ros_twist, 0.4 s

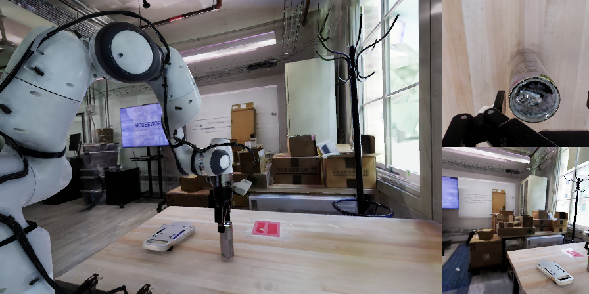R 479 -271 126, -2 0 -100, -100 -1 2, 87. Camera -212 -494 472, 95 30 -4, 30 -95 -6

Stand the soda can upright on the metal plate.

twist: {linear: {x: 0.000, y: 0.001, z: 0.000}, angular: {x: 0.00, y: 0.00, z: 0.00}}
gripper: {position: 0.087}
